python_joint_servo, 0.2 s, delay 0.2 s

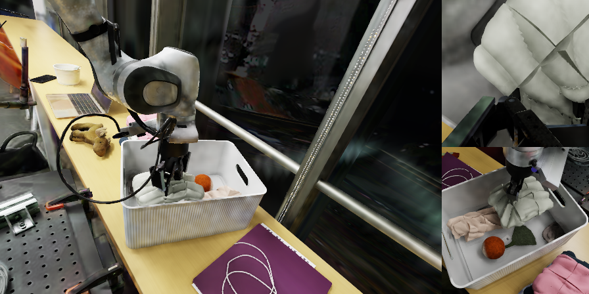R joints 15 18 -14 -131 -8 145 68, 522 -18 131, -3 -14 -99, 87 49 -10, 52. Camera 292 -411 548, 60 63 -49, 78 -58 21
arm.servo_j([0.254, 0.309, -0.247, -2.283, -0.132, 2.537, 1.181])
arm.gripper.move(0.052)

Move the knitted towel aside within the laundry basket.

arm.servo_j([0.253, 0.377, -0.267, -2.298, -0.167, 2.602, 1.200])
arm.gripper.move(0.013)
